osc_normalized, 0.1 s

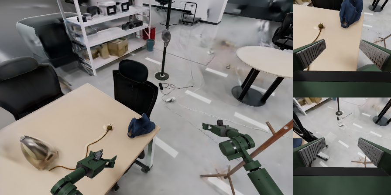R 670 -424 951, 74 -1 -67, -4 -100 -2, 85. L 492 207 881, 68 -25 -69, -36 -93 -1, 85. Base. Head 0 43. Camera 112 -3 1688, 74 0 -67, 1 -100 2

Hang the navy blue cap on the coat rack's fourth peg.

[0.000, 0.000, 0.000, 0.000, 0.000, 0.000, -1.00, -0.019, -0.021, 0.001, 0.004, -0.002, -0.006, -1.00, 0.033, 0.004, 0.013, 0.000, 0.000]
